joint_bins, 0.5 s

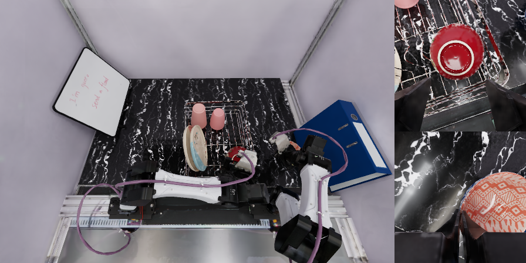R joints -28 48 32 -48 -25 -65, 187 -354 88, 56 19 -81, 61 -75 25, 4. L joints -91 113 89 -36 -58 -57, 124 -148 147, 85 -28 -45, -31 -95 2, 77. Camera -120 11 854, 51 1 -86, 0 -100 -1

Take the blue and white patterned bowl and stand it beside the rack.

128 129 115 148 128 127 0 128 128 127 129 129 128 229
